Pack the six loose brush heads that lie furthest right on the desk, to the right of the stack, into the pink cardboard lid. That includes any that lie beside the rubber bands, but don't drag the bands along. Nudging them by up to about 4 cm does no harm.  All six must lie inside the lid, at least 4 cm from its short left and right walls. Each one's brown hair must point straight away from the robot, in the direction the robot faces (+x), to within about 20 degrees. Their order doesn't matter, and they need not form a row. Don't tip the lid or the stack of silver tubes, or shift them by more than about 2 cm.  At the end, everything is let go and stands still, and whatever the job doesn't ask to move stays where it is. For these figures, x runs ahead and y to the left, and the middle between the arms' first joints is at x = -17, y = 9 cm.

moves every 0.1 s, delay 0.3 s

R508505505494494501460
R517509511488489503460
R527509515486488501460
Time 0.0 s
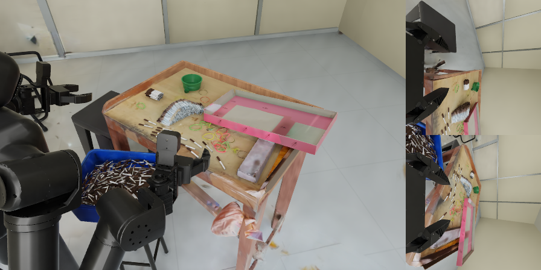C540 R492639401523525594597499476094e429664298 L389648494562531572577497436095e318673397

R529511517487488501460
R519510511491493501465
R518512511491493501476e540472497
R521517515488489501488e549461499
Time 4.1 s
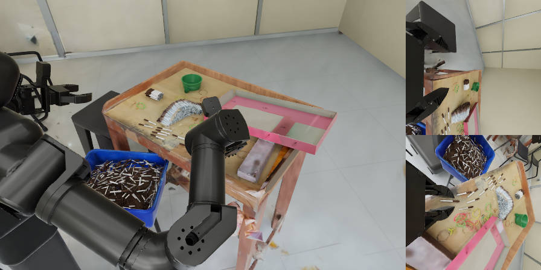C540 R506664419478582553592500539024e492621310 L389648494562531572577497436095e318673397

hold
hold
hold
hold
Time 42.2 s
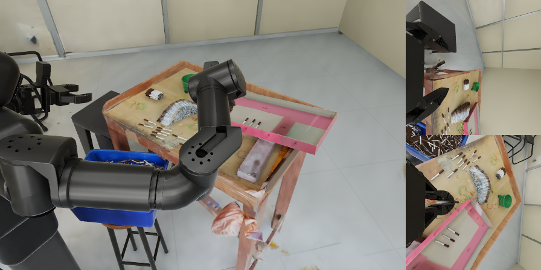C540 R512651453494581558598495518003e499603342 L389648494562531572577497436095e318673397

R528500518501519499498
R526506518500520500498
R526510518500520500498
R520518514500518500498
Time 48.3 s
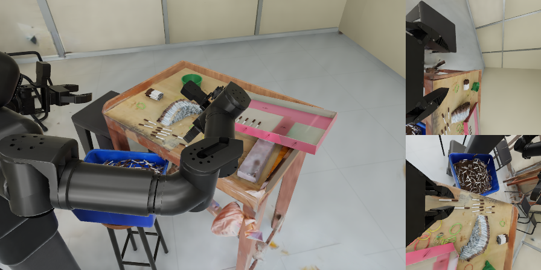C540 R488663438449582526545500589022e499607338 L389648494562531572577497436095e318673397

R498504497
R499502498
hold
hold
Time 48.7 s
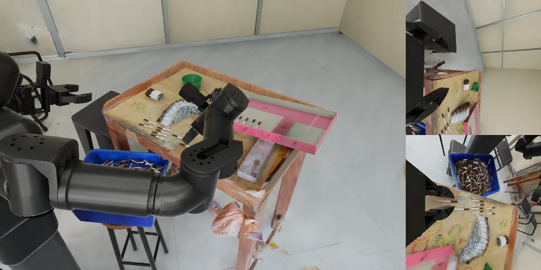C540 R486665437449582525544500590022e499607337 L389648494562531572577497436095e318673397

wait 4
R500506500500502500500
R500512499500505500500
R499514498500504501500
R498512498
R499508499
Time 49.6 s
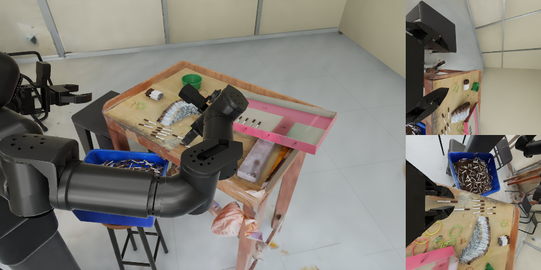C540 R487666437449582527547500588022e499607337 L389648494562531572577497436095e318673397

R501505500
R501502501500501499478
R500501501500500499478
R500501500500500500486
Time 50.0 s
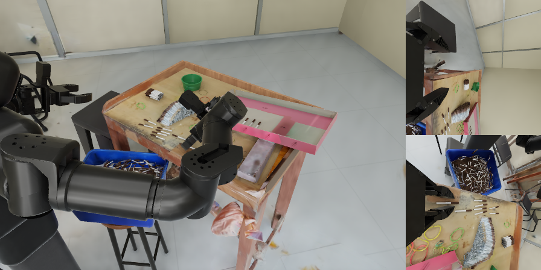C540 R486671436449582528549500587022e499609336 L389648494562531572577497436095e318673397

hold
hold
hold
R501495500
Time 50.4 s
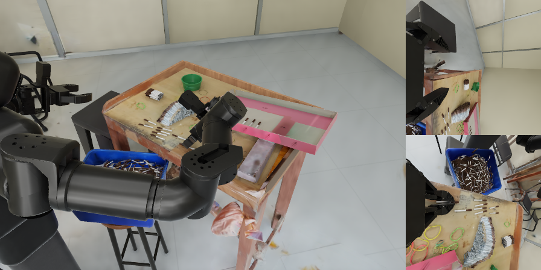C540 R486670437450582528549500587003e499609336 L389648494562531572577497436095e318673397

R501489500
R501477501
R500467501
R500477502
R499490502
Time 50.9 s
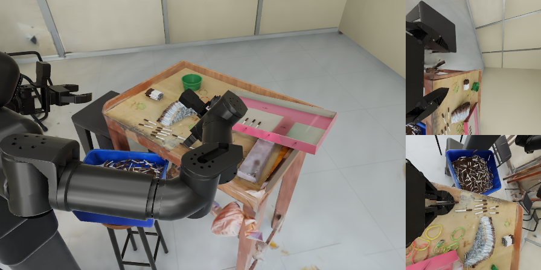C540 R486667436450582527549501587003e499608335 L389648494562531572577497436095e318673397

R499497501
R499497501
R499497501
R499497501
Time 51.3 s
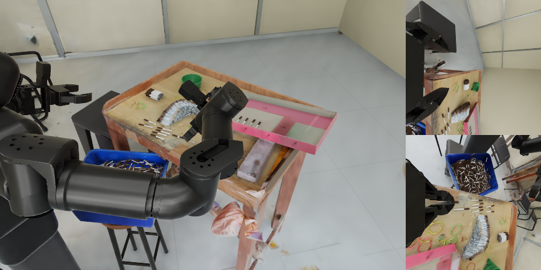C540 R487662437450582528550501587003e499606335 L389648494562531572577497436095e318673397

R499498501
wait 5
R505493505501508500498
R511487510501517499498
R517485512502519499498
R518486514502519499498
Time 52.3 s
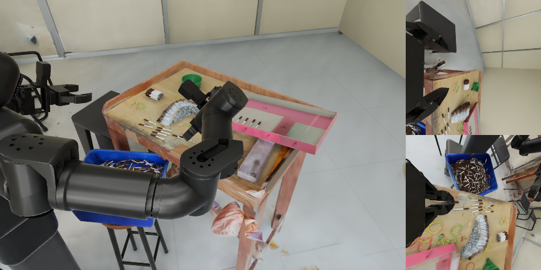C540 R487661437450581530551500586003e499605335 L389648494562531572577497436095e318673397

R520489515501520499498
R519488516502519499498
R518490517502519499498
R519491517501519499498
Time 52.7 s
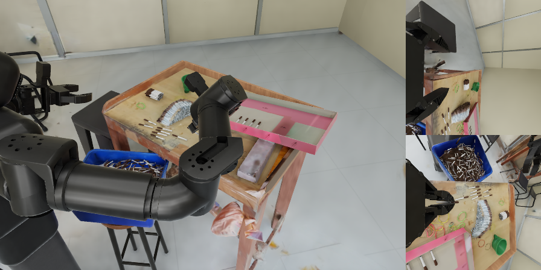C540 R494656443462581544574498568003e499603333 L389648494562531572577497436095e318673397

R519492517501518499498
R521493518502519499498e498509516
R521494517501520499498e497511519
R519496517501519500498
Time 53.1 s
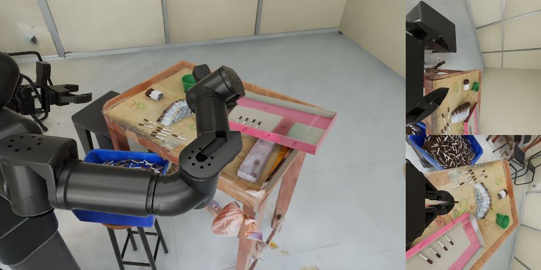C540 R502652450477581554590496544003e499603337 L389648494562531572577497436095e318673397

R520496518501519499498
R521498516501520499498
R520499517501519500498
R521501517501520500498
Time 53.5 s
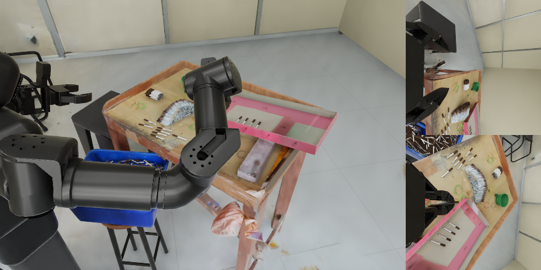C540 R511649457496580560598493516003e498606345 L389648494562531572577497436095e318673397

R520504517501520499498
R519506516500519500498e489505527
R518510515500519501498e489502525
R521511514500520499498
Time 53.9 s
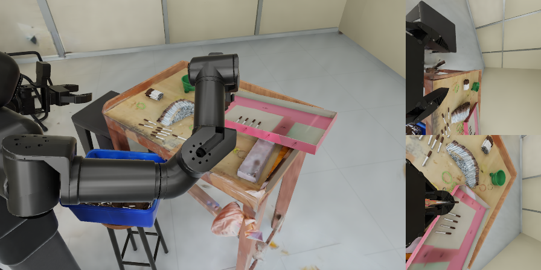C540 R520649464517579560599489487003e494611357 L389648494562531572577497436095e318673397

R515518512500518500498
R510521509500515500498
R506516505499510500498
R502514503499504501498e499499502
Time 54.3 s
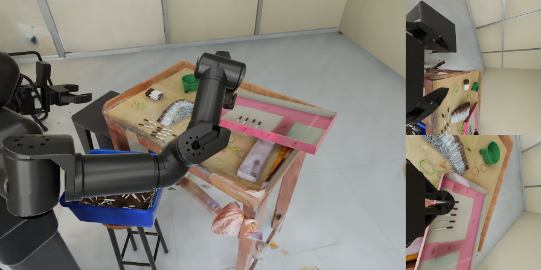C540 R529653471536578552589488457003e489614368 L389648494562531572577497436095e318673397

R503513502e503497497
R507514498
R504512499
R503510498
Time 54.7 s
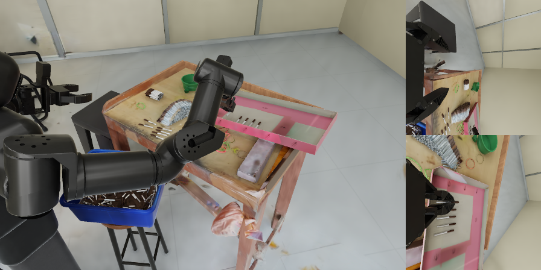C540 R530657473539578549585489449003e486616372 L389648494562531572577497436095e318673397

R502509498
R503506498
R503506498
R502508498
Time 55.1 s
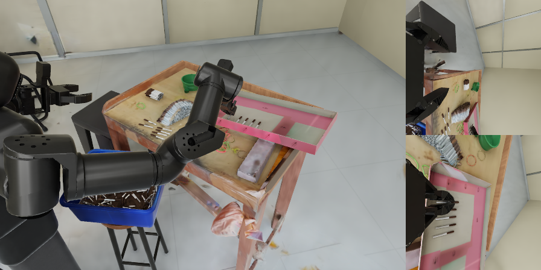C540 R531661474540578549585488449003e486616371 L389648494562531572577497436095e318673397

R502509498
R502507498
R502504498500500500516
R502504497500500500516
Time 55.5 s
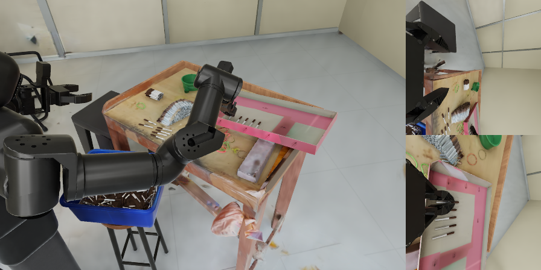C540 R531663474540578549585488449003e486617371 L389648494562531572577497436095e318673397

R502503497499501499512
R501502498499501500505
hold
hold
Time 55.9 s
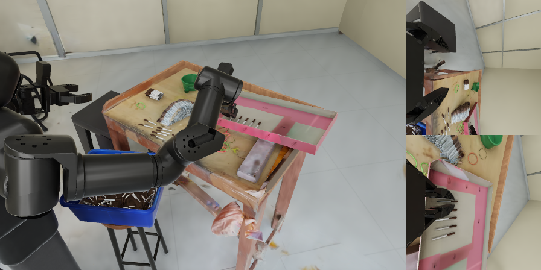C540 R532664473540578549585488449015e486617370 L389648494562531572577497436095e318673397

hold
hold
hold
hold
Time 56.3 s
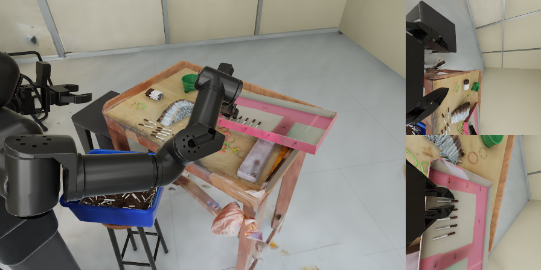C540 R532664473540578548585488449018e486617370 L389648494562531572577497436095e318673397

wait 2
R498490500500496500500
R496479499500493500500
R493474495501488500506
R485478492500483500505
R481486488499481499500
R476490489500480500500
R476496486499481500500
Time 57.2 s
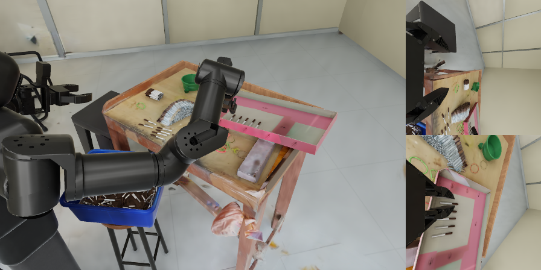C540 R528657472531579554592491462020e489613367 L389648494562531572577497436095e318673397

R476499487499481500500
R475502487499480500500e510487475
R475503486499480500500e509488476
R476505486499481500500
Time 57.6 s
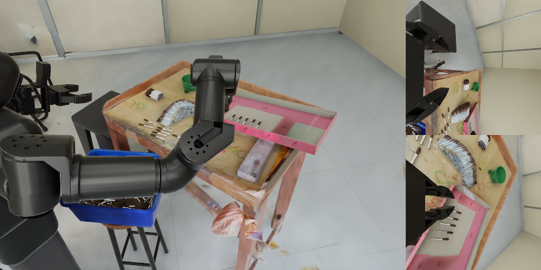C540 R516653467510579560599493493022e495608356 L389648494562531572577497436095e318673397

R474506487499481500500
R474508486498480500500
R474508486498480500500
R475509486499481500500
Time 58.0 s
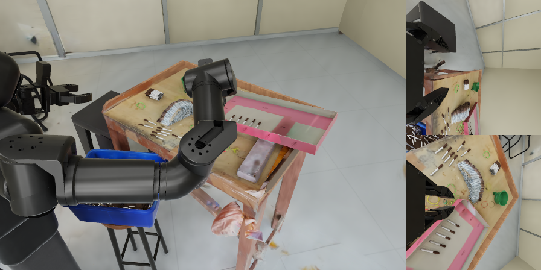C540 R504654462491580560597494522022e497605348 L389648494562531572577497436095e318673397

R475510486499481501500
R475511485498480501500
R477511487498481500500
R487508492499489499500
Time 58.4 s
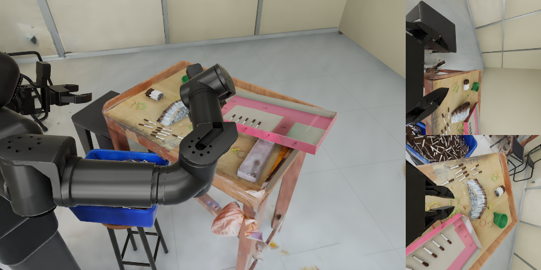C540 R494657458476580555589496546022e498604344 L389648494562531572577497436095e318673397

R489508492499490500500
R487507491498487500500
R489509492498489500500
R494505497499494500500e499506502
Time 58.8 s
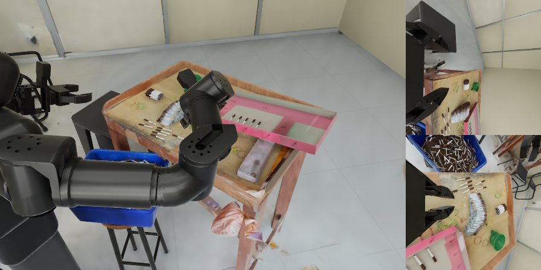C540 R486660454464581546576497565022e498604343 L389648494562531572577497436095e318673397

R495505496499492500500e499507504
R493505496499488501500
R494506497499489500500
R497506497499493500500
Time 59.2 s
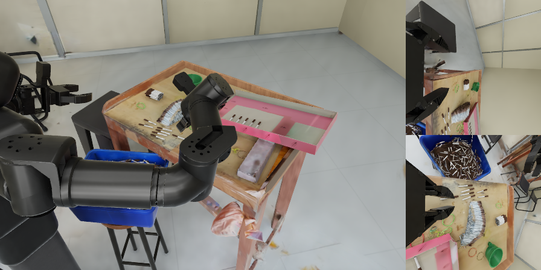C540 R482662451456582538564498577022e498606344 L389648494562531572577497436095e318673397

R497505497499495500500
R497506497499495500500
R496506497499494500500
R496506497499494500500
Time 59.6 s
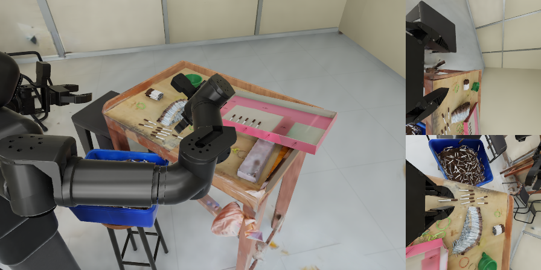C540 R480663450452582532555499584022e498607346 L389648494562531572577497436095e318673397

R498505498499496500500
R499504498
R500503498
R500503498
